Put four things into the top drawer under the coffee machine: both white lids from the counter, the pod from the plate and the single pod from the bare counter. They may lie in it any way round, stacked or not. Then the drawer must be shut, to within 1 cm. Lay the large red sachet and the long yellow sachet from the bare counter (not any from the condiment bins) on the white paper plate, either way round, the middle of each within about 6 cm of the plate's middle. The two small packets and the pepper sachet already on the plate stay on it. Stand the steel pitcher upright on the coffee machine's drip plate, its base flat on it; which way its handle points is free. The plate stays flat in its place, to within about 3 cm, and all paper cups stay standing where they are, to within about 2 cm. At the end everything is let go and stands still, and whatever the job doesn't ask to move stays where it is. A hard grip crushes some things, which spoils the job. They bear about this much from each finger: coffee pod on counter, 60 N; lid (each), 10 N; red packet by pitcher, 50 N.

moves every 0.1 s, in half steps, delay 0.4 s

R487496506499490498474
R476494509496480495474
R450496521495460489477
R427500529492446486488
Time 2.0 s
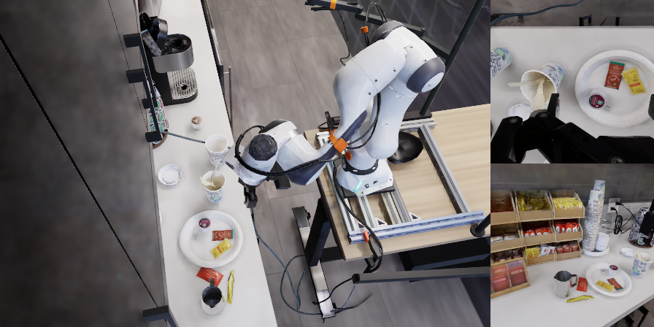C556 R500803428486597521516523404088e607704473

R408508535489432482500
R397514538486424479500
R394522529482418480500
R395528518480416481500
R405542490473416487500
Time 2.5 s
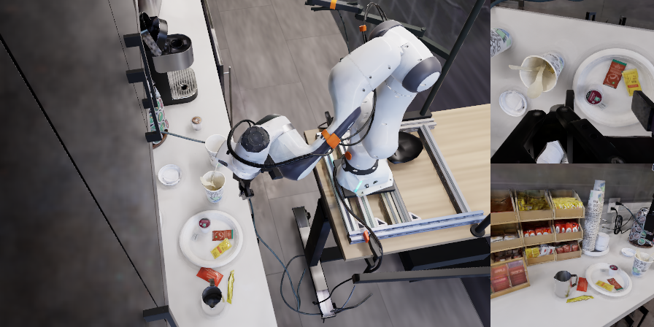C556 R492802432487598516540520411062e602704474

R415554464467418493500
R435574427456422500500
R451586402450428506500
R472596381445438512500
R487598368442448515500
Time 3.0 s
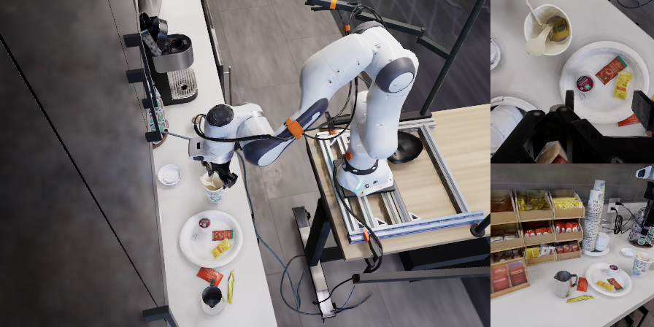C556 R476807435494600498581503441062e588706474

R502600364442456517500
R511600366442460517500
R513598371447466518500
R510596376447468518500
R505584394458474514500
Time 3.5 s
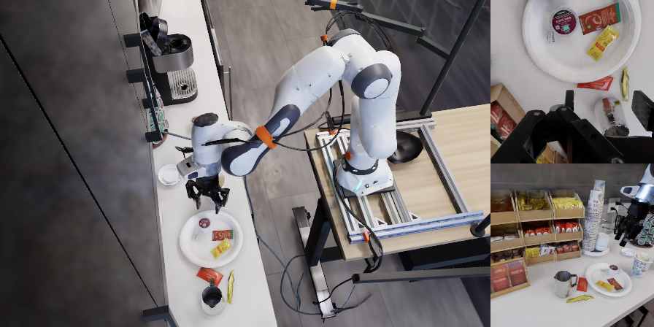C556 R471824412498592460597493478062e573711472

R496574407466480512500
R488556429478488511500
R483544440486494508500
R483532457492498507500
R486524465493500506500
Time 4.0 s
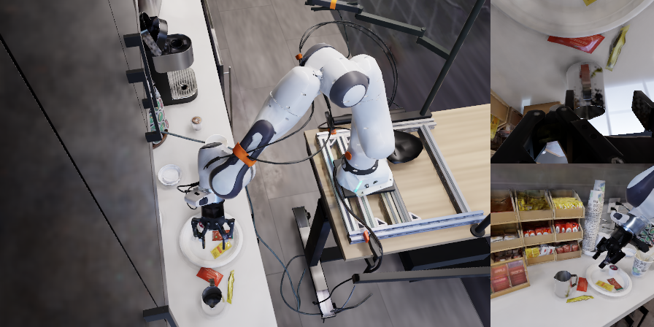C556 R476843388503574433600496501062e558720470

R488514479495502506500
R490506488
R493502496
R493498498
R494498500
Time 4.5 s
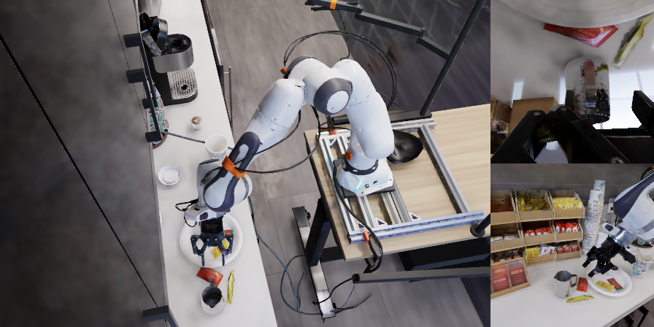C556 R475849380503571430600498503062e551726469

R496500499
hold
hold
hold
hold
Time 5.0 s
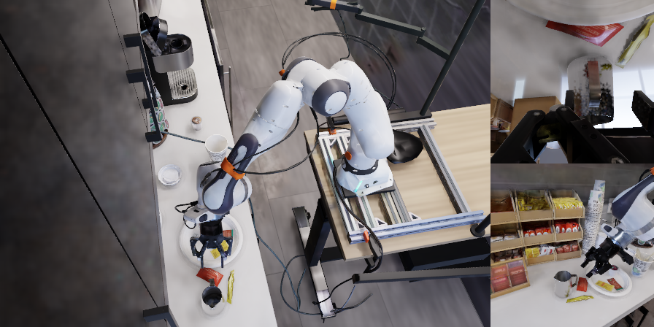C556 R474849380502571429600499502062e550727469

hold
hold
hold
hold
hold
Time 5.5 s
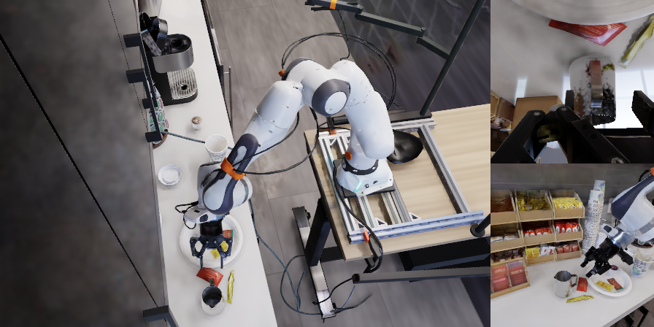C556 R474849380501571429600500502062e550727469

hold
R500514487501496498500
R500530471501492498500
R498542459501492498500
R496550449502492499500
R492548452
R490542457
R489528470
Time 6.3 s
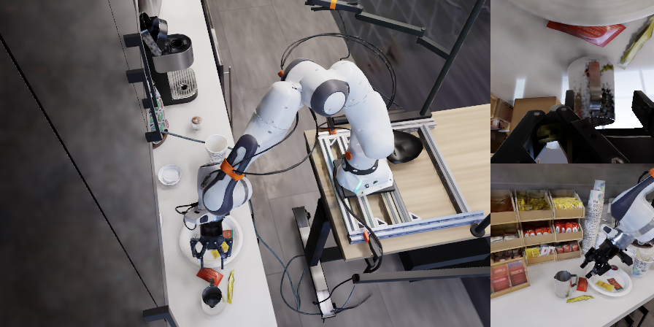C556 R475852377503570429600499504062e548730468

R489516482
R489508491
R488502495
R491502496502498501460
R493504496502498501460
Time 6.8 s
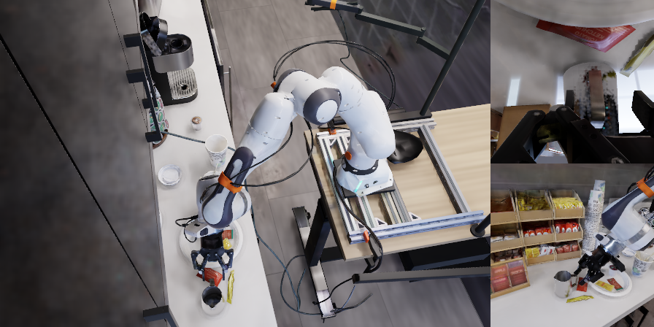C556 R475857372504570429600499505062e544734466

R495504497502498499460
R497506497502500499460
R498504499501500498461
R498502501501502498471
R498500501501502498481
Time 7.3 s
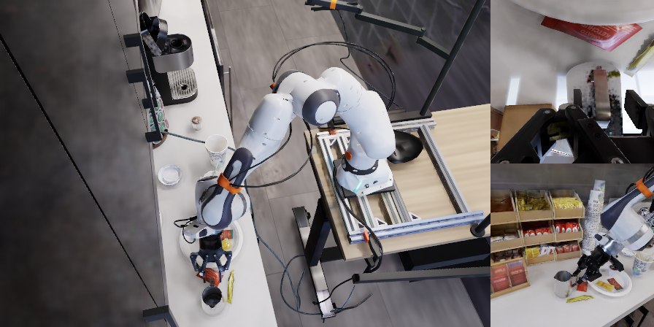C556 R474857371504570429600500506039e543735466

R501500502501500498485
R502500501500500500485
R502500501500500500485
R503500503
R503500503
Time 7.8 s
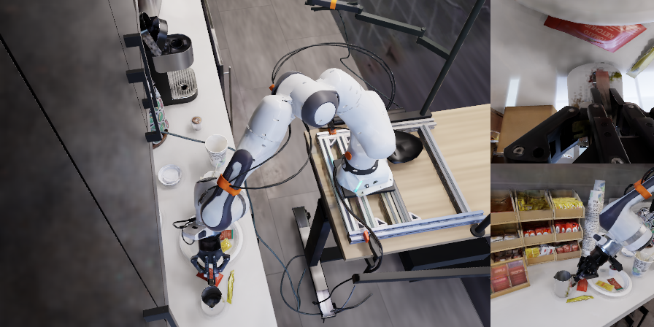C556 R474858371504571430600500506015e543736465

R503500503
R503500503
R503500503
R502500501
R502500501
R502500501
R502500501
R502500501
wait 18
R502476501
R502452501
R498408507
R493364512499504498490
R488330537499508498490
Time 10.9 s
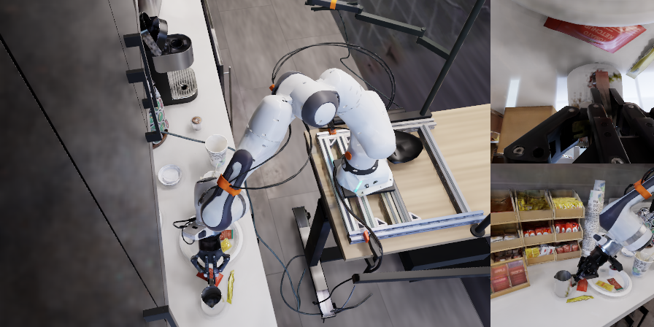C556 R474858371505571430600500506015e545734465

R487314562499514498490
R486330602501520498490
R486352631501526496490
R484386653501530496490
R481412664501534496490
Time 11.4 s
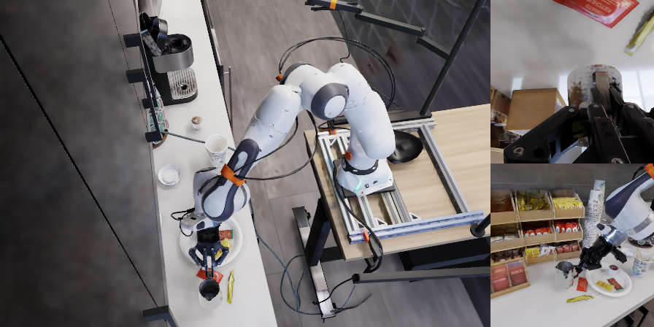C556 R471837377501570429600501502015e554725469

R478430667499536496490
R475436664497536497490
R472436660497536497490
R469434657496534499490
R471434656496534499490
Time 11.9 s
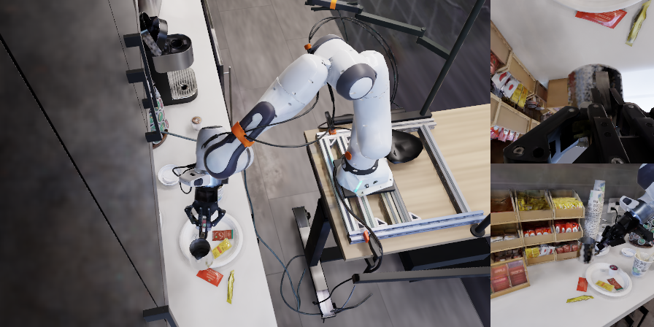C556 R467823404489572431599501485015e568713475

R472436654496536499490
R474440655494536500490
R479442656494536500490
R483446657494536500490
R486450658494536500490
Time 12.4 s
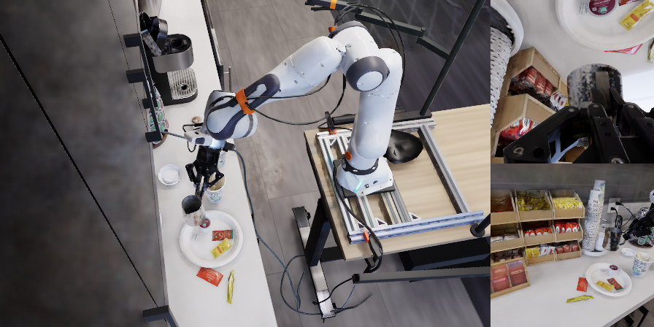C556 R462818438474572436593501463015e578708480

R490454657494536500490
R492458659494536500490
R494462660494536500490
R496464659494536502490
R501468660494536502490
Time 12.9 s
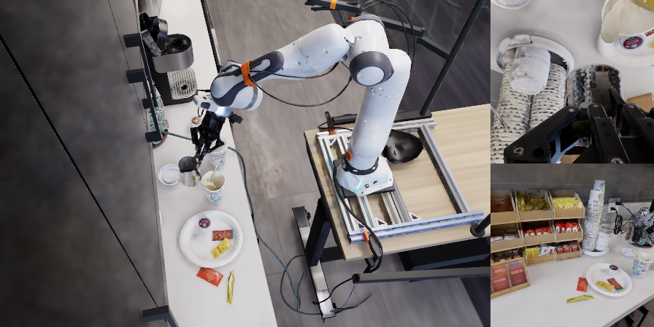C556 R460814472460572444582501442015e584706484

R503472660494536502490
R505474661494536502490
R506478665495536504490
R507484667495536504490
R506492669495536504490
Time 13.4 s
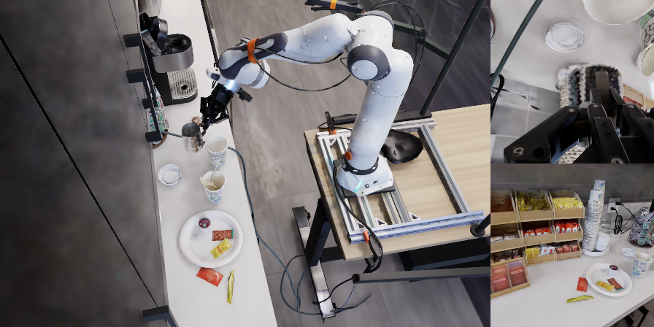C556 R464814509447573456564501423015e587706489

R504498672497536503490
R500502677499536502490
R499504682499536502490
R496506687501536504490
R497508690501536504490
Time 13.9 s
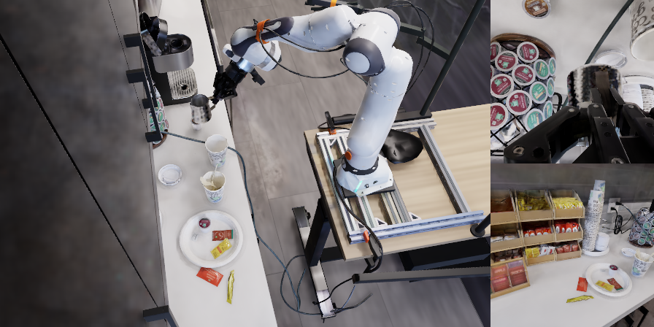C556 R471815537439572467546499411015e587706493

R498510694503536503490
R494512695503534503490
R492514694502534501490
R479518694502534501490
R470524690502534501490
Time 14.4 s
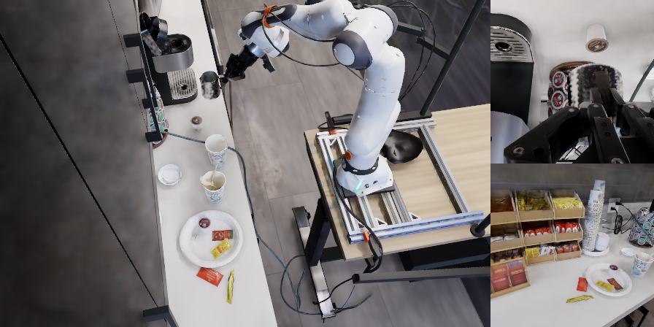C556 R480819572432571483522498403015e583710502

R442530679502534501490
R420538669502534501490
R384542632502526501490
R358546598502520501490
R340542557502514501490
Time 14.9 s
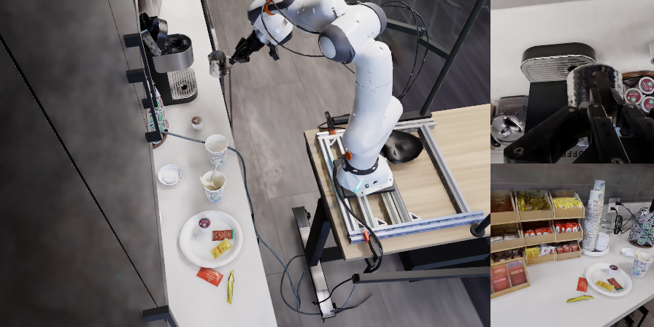C556 R484824602430571498502499400015e575717514

R329538527502508501490
R328534509502506501490
R332530503
R347532503
R360536505
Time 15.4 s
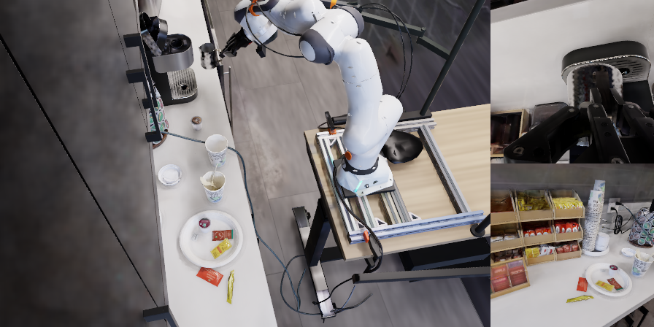C556 R468833613431572504493499400015e564728522

R395540512
R423542516
R447534519
R460524520
R463514517
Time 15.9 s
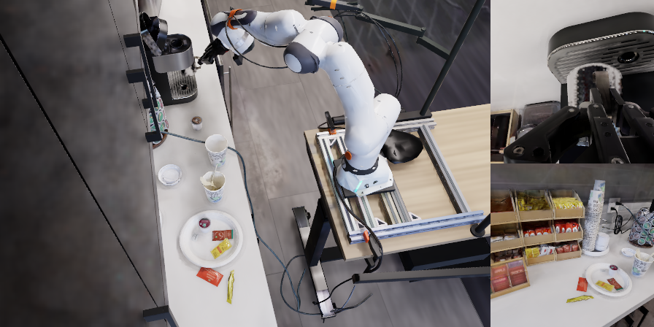C556 R446840609431572505492498400015e553739524

R464506513
R464504511
R465504510
R465500510
R465498510
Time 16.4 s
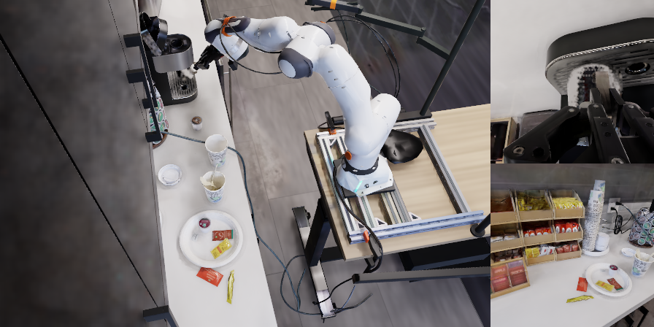C556 R444847610431573505491499400015e550745526

R465496510
R465496508
R467496508
R467494508
R471494506501500504540
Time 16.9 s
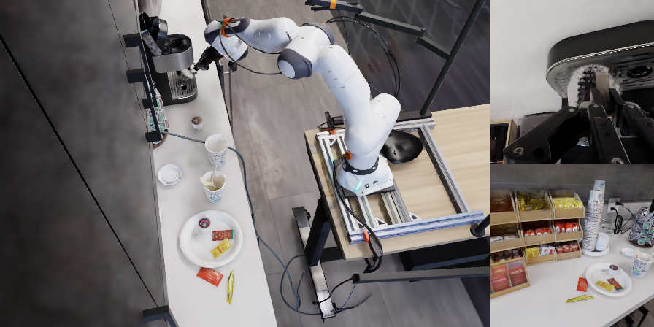C556 R444848611431573505491499400015e549747526

R477494507501500504540
R488494508501502502540
R497498505500502500534
R504504501499500498525
R505506496499500498516
R505506496499500498506
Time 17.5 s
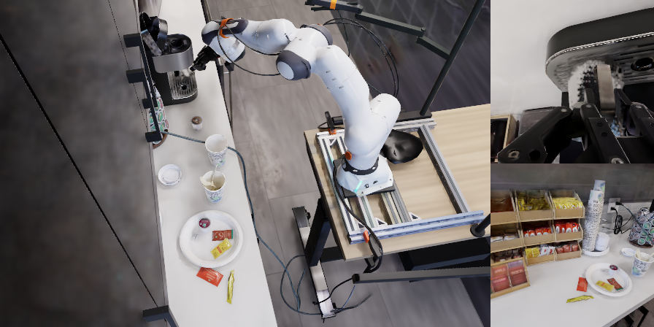C556 R439847612430571506491500400039e548749527

R505504494
R503502495
R503500495
R503500497
R503500497
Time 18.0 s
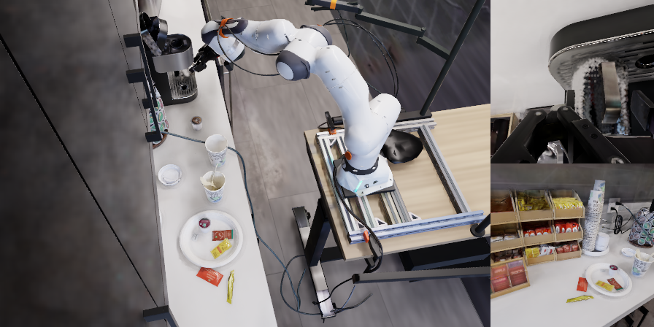C556 R439847612430571507490500400060e548749527

R503500497
R503500497
R503500497
R503500497
R503498497
R501498498
R501496498
R501496498
R501496498
R501496498
R501496498
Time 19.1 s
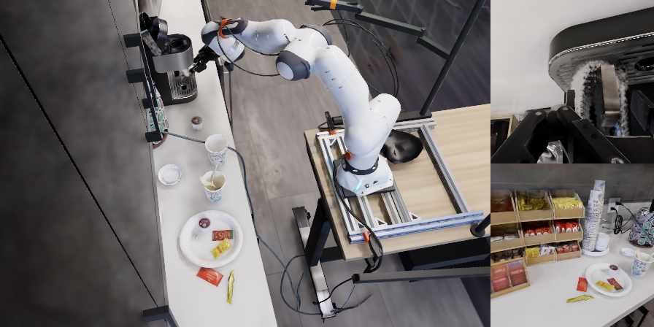C556 R440848612430571507490500400060e548749527

R501496498
R501498498
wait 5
R516484499
R532470497
R569476488486512494500
R603488481474522489500
R624530474454534484500
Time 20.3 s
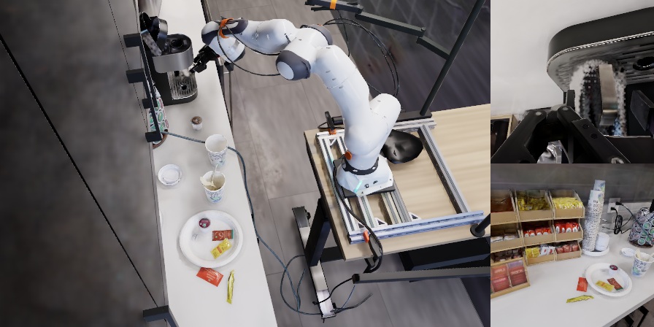C556 R440847611430571507490500400060e549747526

R630566466441542482500
R634588465430546489472
R635596471424548497472
R636588479423548508476
R635576490423550516486
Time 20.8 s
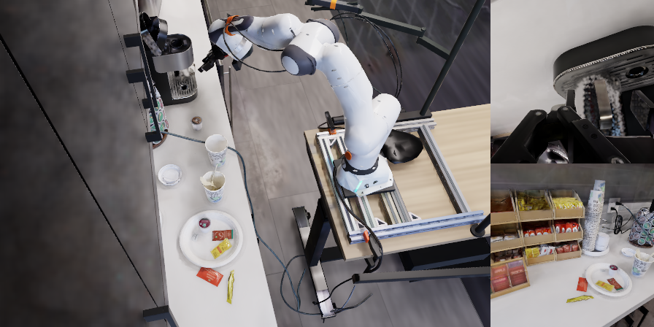C556 R455849609436577505474485405060e553741526

R626568497425552522500
R618566499426552526500
R598578499426552526500
R582592497427554528500
R517610493440546524500
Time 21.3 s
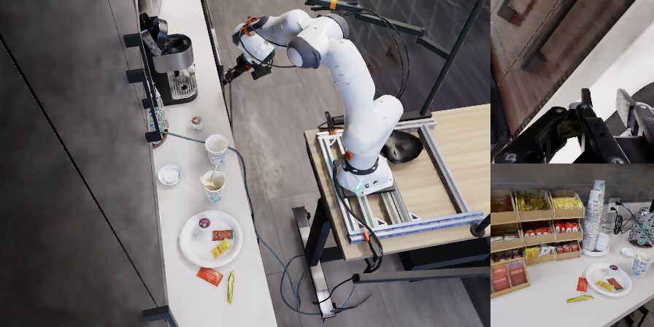C556 R483867605436576490447446434032e560740532

R460626491452536520500
R404618491471522515500
R368606497484512511500
R374584510494508508500
R394568523500506506500
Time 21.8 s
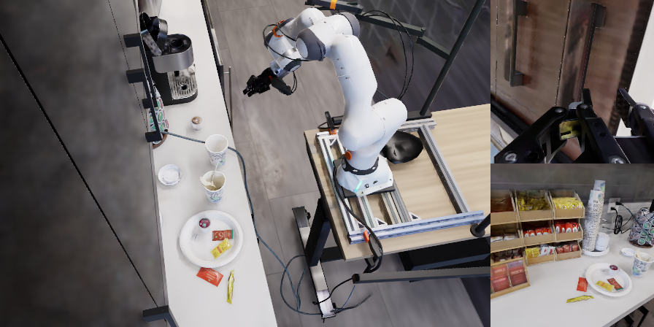C556 R500884600424562483441422480032e567748543

R419554530502506506500
R437548535502508506500
R450542537501508504500
R458538533501508504500
R468530532503508503500
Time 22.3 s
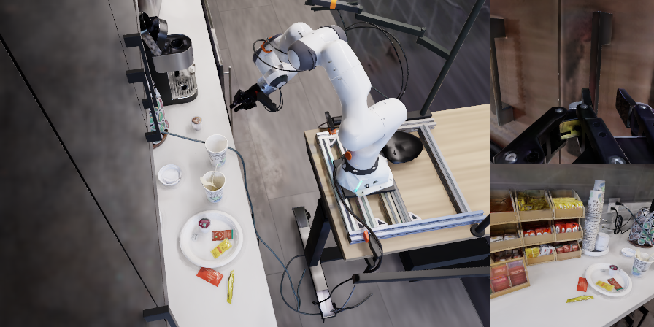C556 R481899593421558479443419487032e561763546

R475524530503506503500
R482518530503506503500
R486516529501506504500
R488514529501506504500
R488514529501506504500
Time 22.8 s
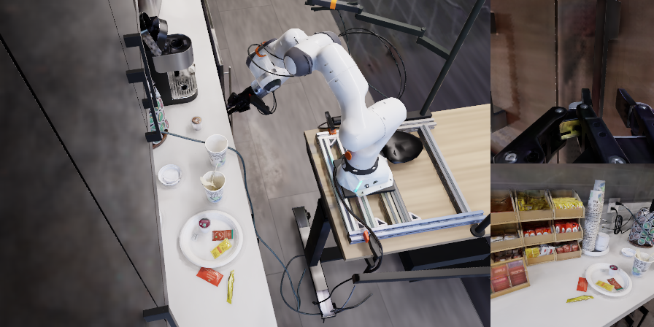C556 R476902594421558480443419488032e559768546

R488514524501506504468
R493510519501504502468
R496504514501502502472
R498500509501500502481
R500496506502500501486
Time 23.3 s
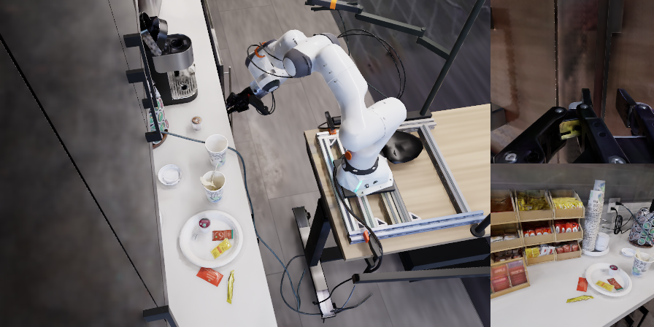C556 R475904596420558482444418489028e559770546

R500496506502500501486
R500496506502500501486
R500496506
R500496506
R500496506
R500496506
R500496506
R500496506
R500496506
R500496506
R500496506
R500496506
R500496506
R500496506
R517496510
R536498515
R568498520
R600498527
R637498535
R666498539
R683498542
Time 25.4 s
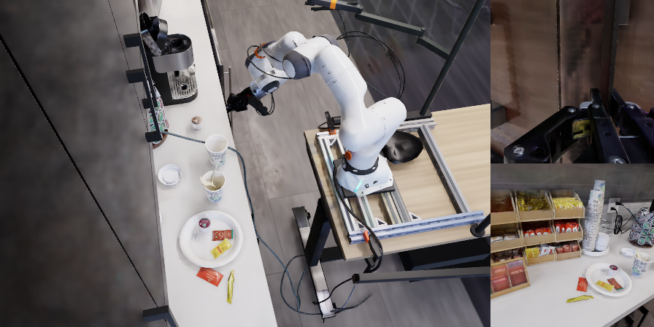C556 R476905597420557482444418489014e560771548

R690498545505502494490
R688498543505502494490
R679498542505502494490
R670498540505502494490
R663500538507502494490
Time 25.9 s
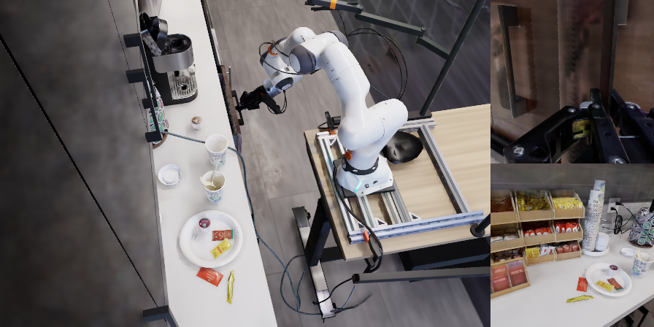C556 R495905601418554481446416490014e567770552

R645500533507502494490
R630500531507502494490
R607500525505502494490
R587500520505500494490
R567500516505500494490
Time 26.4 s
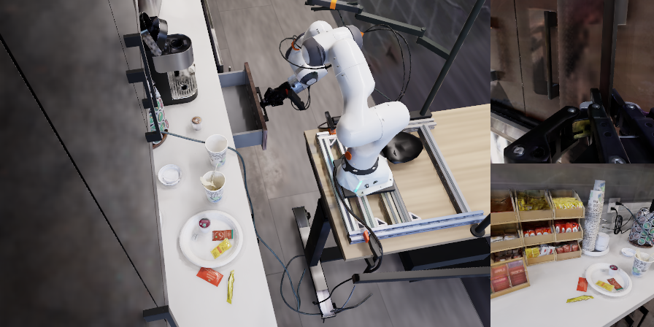C556 R525904607418554481446416490014e579767556

R554500513505500494490
R536500510505500494490
R527500507505500496490
R521500506505500496518
R518500505505500496518
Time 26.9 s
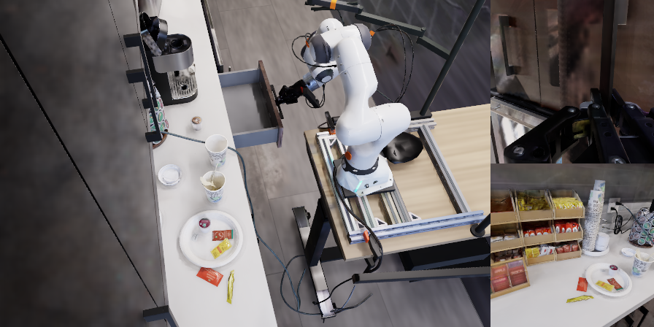C556 R537904610419555482446417490014e584767558

R518500505505500496518
R513496500504498499508
R505492496
R500492494
R500492494
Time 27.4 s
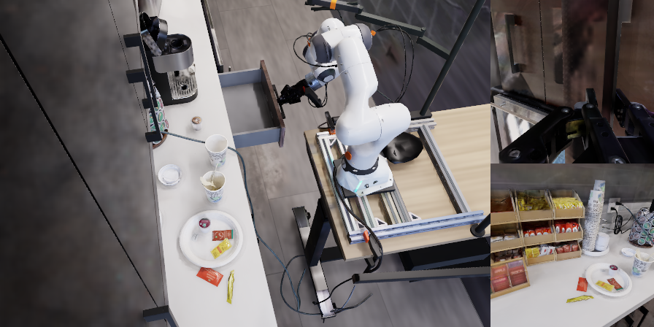C556 R540905611420557483444418490032e585767558

R500492494
R500492494
R500492494
R500492494
R500492494
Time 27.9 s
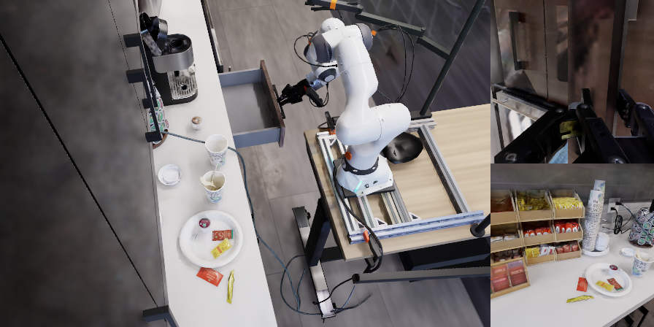C556 R541905612420557484444418488032e585767558

R498492494
R498494494
R499494496
R499496496
R499498498
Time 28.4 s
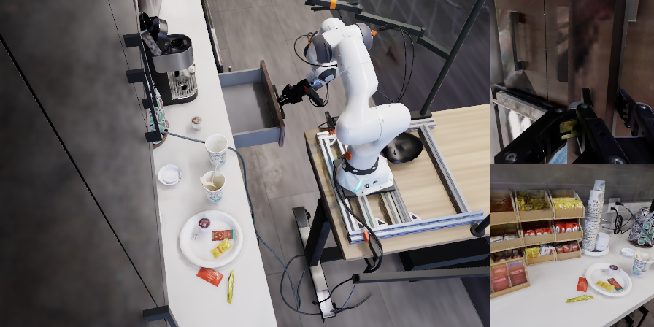C556 R541905611420558483444418488032e585766558

hold
hold
hold
R518488505
R538474510
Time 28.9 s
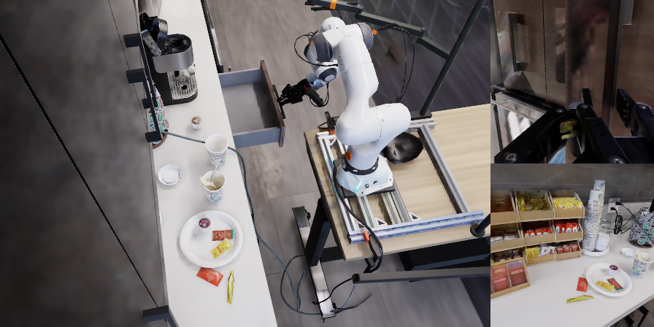C556 R541904611420557483444418488032e587765558

R570440511
R597412511499500498500
R594376487500498494540
R579350463502498491540
R519348422502494487540
R466354389503494482530
R419376365505492480521
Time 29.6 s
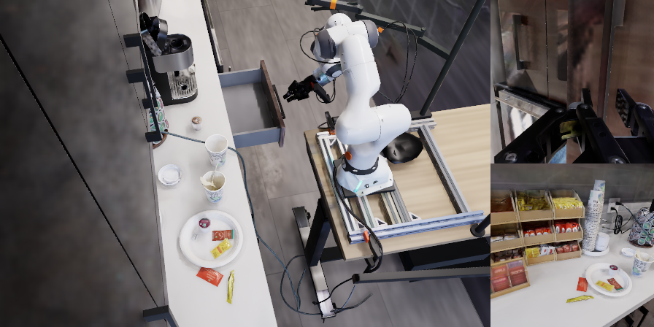C556 R553896613420558482444419487035e589757556

R396398357505492474511
R389412355506494471500
R391416363507496473500
R396414372507498475500
R398412380508500477500
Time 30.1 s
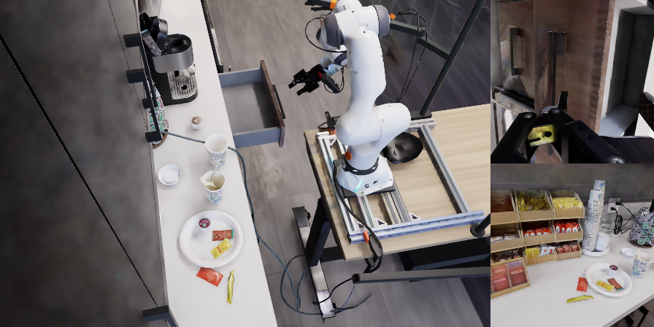C556 R549871596425563479440422481075e589733541

R401412383508500479500
R401412383510502478500
R403414380510500478500
R404416378510500478500
R405418375511500480500
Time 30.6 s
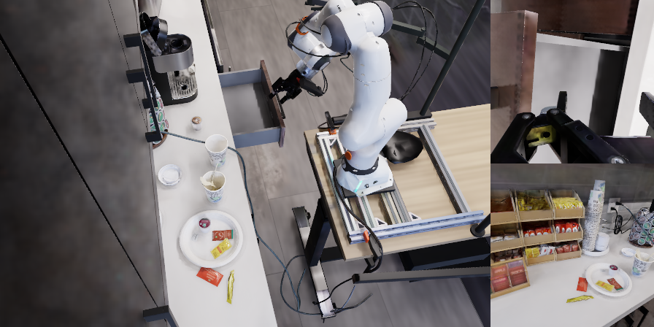C556 R525857567438575475431433473074e585714515

R407420373511500480500
R408424369511500480500
R409428366511500480500
R410432362513500482500
R411436357513500482500
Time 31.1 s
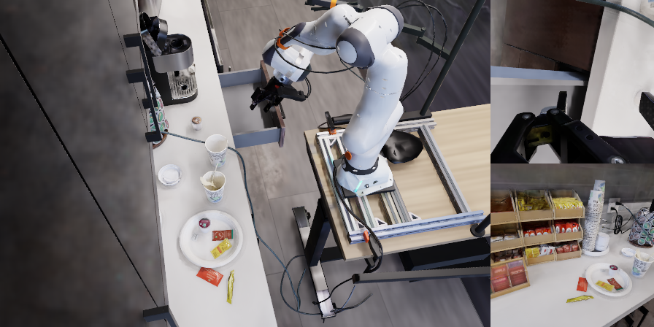C556 R508845543449583476425444465074e589707496

R413440352511500482500
R417444349512500484500
R418448347512500484500
R415450344510500485500
R415454337510500485500
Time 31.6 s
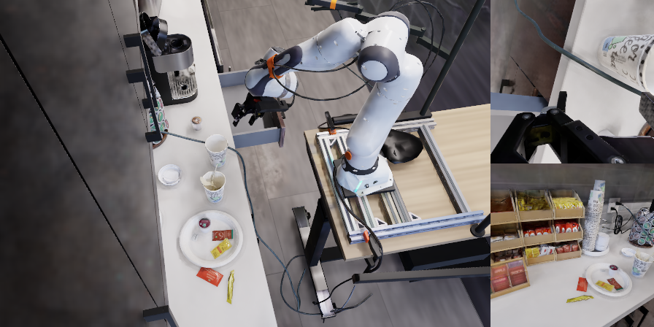C556 R493835511465592481421460454074e595704482

R417458330508498483500
R419462323505498482500
R418466320505498480500
R416472318504498478500
R413478315502498477500
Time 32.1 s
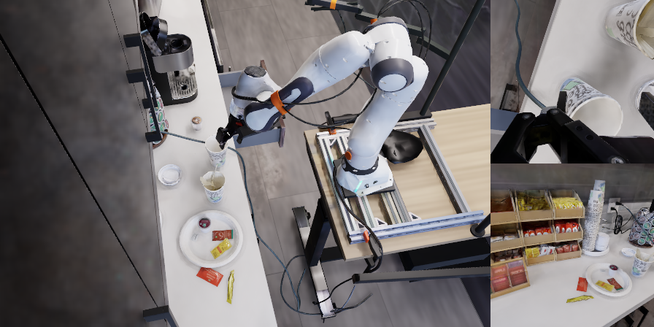C556 R483828481477597491420476445074e595704476

R412500313502498477500
R410522314501498475500
R416570335500500477500
R423612356498502480500
R435636400495506483500
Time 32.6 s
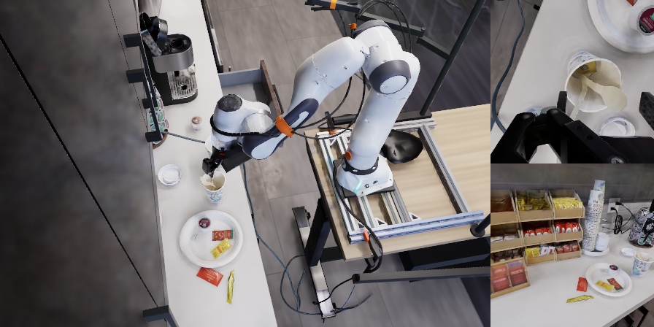C556 R475824449489599500423491437074e583708476

R446644437494510487500
R454624465493510492500
R456602477494512495500
R461574480496510499500
R463554482496510501500
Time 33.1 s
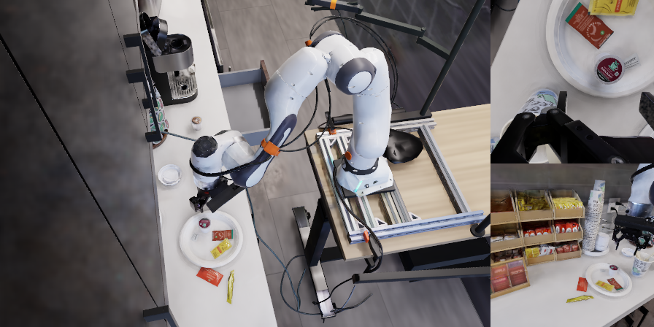C556 R470840430498600502426500433074e564715479

R467534480497510503500
R470520482497510503500
R470514484497510503500
R471510486497510503500
R471512488497510503500
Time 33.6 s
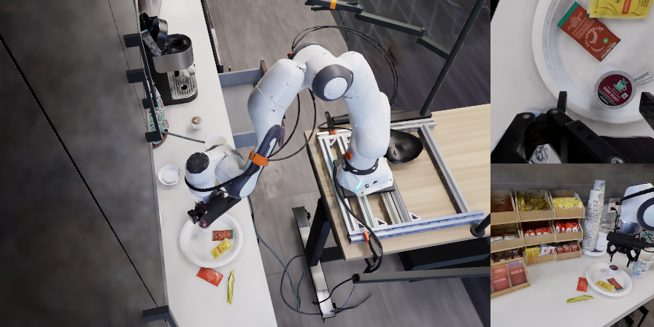C556 R468854429501600501426502433074e553723480

R471512488497512503500
R478512488496510501500
R485510490498506499500
R491508492
R497502497
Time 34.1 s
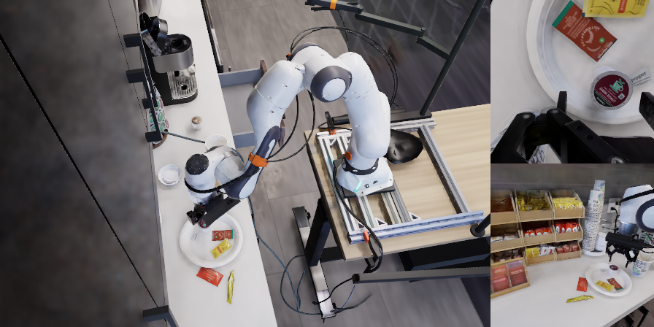C556 R466854428500600501424501435074e552724479

hold
R504496501
R507494502
R507496502
R507496502
